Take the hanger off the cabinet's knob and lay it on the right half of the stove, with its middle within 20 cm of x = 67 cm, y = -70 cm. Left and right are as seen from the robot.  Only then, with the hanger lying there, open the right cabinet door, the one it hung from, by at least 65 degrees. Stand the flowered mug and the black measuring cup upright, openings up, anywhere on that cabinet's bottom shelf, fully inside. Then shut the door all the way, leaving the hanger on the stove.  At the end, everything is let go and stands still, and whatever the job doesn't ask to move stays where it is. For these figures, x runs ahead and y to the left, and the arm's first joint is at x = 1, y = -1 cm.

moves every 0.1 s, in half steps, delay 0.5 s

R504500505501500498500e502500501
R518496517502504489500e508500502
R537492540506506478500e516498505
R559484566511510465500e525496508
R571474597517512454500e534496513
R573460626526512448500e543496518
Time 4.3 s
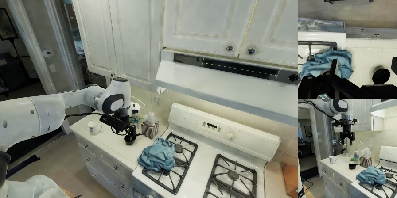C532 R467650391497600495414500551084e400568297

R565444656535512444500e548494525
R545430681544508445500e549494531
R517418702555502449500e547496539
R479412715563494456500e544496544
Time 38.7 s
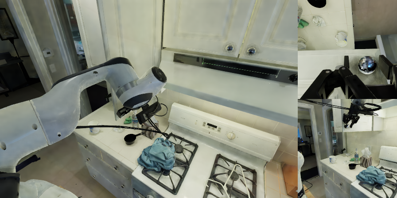C532 R468613399452579538437499422049e413569293

R492600509505512499500
R481596517507512500500
R473592519507514500500
R469588521507514500500
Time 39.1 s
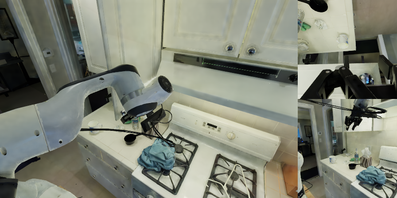C532 R474620394452578541435500424049e413569292

R465584524508516498500
R462582526506516497500
R459580527506516497500
R456578528505516496500
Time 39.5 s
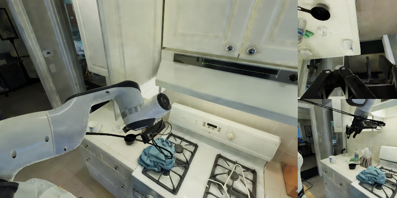C532 R474636395454577544431501427049e412569292

R456576528505516496500
R453574528505516496500
R451572532504516493500
R448570534504516493500
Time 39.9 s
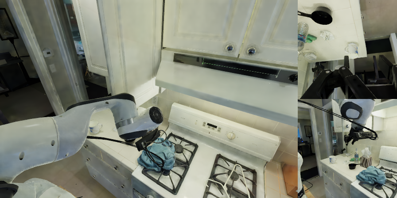C532 R469649400457576548427502432049e411569290

R444566537502514492500
R443564538501514494500
R443564538501514494500
R445564540501516494500
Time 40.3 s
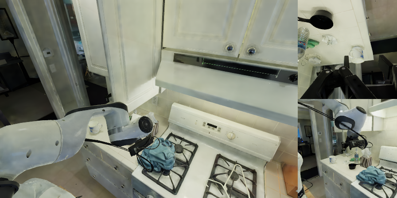C532 R463662404462576552422503438049e409569290

R445566542500516493495
R447568543498514492495
R451570548495514493500
R457572554495514493500
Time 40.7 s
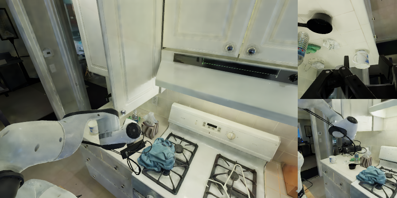C532 R455673409467577555418505443049e410569292

R469574561496512491500
R479576569496512491500
R498574580497510489500
R512572590497510489500
